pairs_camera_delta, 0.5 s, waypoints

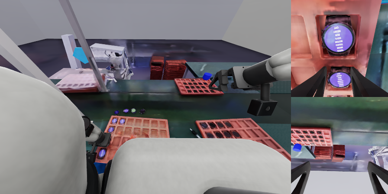R 303 -43 319, -1 17 98, -100 3 -1, 89. L -250 289 508, 0 71 71, -100 -6 7, 38. Base. Camera 598, 1 -70 -71

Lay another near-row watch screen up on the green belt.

R: rotation rx=+0.1 ry=+0.0 rz=+0.0 grip=+1 | L: position x=-1 y=+0 z=+4 rotation rx=-0.1 ry=-0.3 rz=-0.3 grip=+1 | base forward=+0 left=+0 turn_left=+0.1
